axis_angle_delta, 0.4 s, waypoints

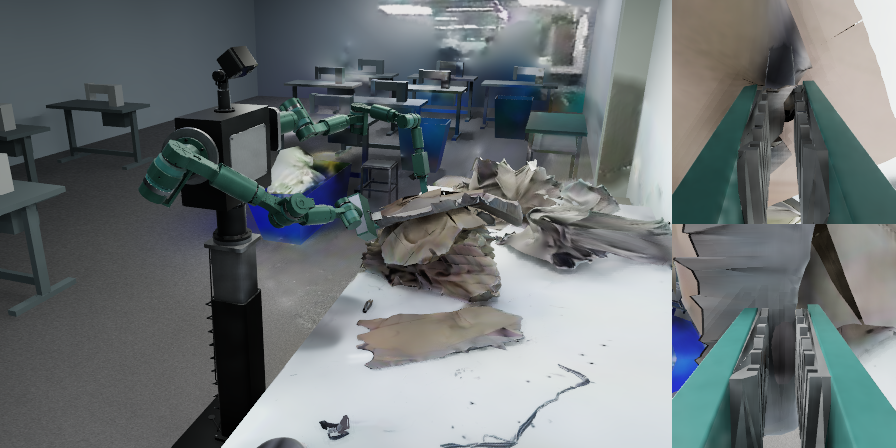R 380 287 267, 12 85 -52, 43 -52 -74, 10. L 494 620 306, 22 -16 -96, -7 98 -18, 10. Camera 949 -1676 1015, -32 88 -34, 94 34 0

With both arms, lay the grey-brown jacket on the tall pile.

right position: -0.1 0.0 -0.5; rotation: 0.80 0.36 0.48 1.4; gripper: 0.0
left position: 0.0 -0.2 -0.4; rotation: -0.61 0.78 0.16 1.0; gripper: 0.0
